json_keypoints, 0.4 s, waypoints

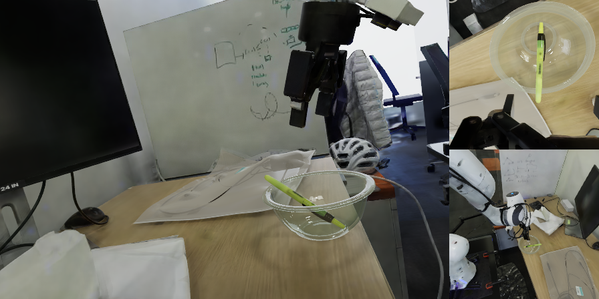R 464 91 185, 31 -14 -94, 43 91 0, 88. Camera 463 574 245, 28 -95 -16, -95 -25 -21
{"arm": {"points": [426.9, 107.7, 298.1, 441.2, 41.8, 185.1, 487.0, 139.4, 185.4]}}

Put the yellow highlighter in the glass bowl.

{"done": true}
